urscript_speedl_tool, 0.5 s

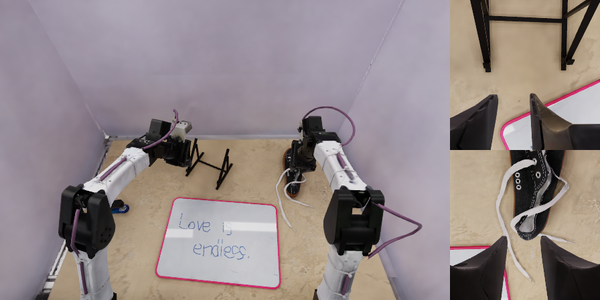R 267 737 529, 2 90 44, 99 5 -15, 35. L -160 726 560, 42 73 54, 88 -18 -44, 34. Camera 876, -1 76 65, 100 1 0

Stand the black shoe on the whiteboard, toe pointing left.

speedl(in_tool([0.001, 0.000, 0.001, -0.01, -0.01, -0.01]), a=5) # right
rq_move(158) # right
speedl(in_tool([0.032, -0.005, 0.025, 0.03, 0.03, 0.08]), a=5) # left
rq_move(159) # left
